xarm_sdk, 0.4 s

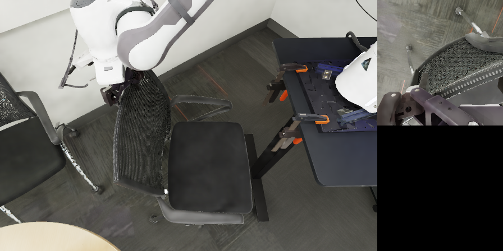R 745 -26 167, -1 -1 -100, -64 -77 1, 88. Camera 560 415 755, -2 -48 -87, -100 4 0
arm.set_servo_cartesian([745.5, -26.2, 167.0, 179.3, 0.3, -39.8])
arm.set_gripper_position(850)

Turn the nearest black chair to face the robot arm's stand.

arm.set_servo_cartesian([754.5, 2.0, 170.1, 180.2, 0.1, -31.3])
